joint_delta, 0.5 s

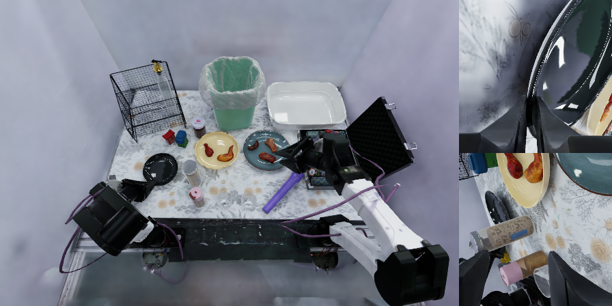R joints 9 53 33 -16 -28 66, 253 -156 176, 63 56 -53, -32 -43 -84, 44. L joints 52 74 12 1 45 -30, 215 370 20, 78 -14 -61, 56 -26 78, 4. Camera -119 25 848, 50 1 -87, 0 -100 -2

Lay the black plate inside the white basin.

R500500500500500500499 L499427551390493489496
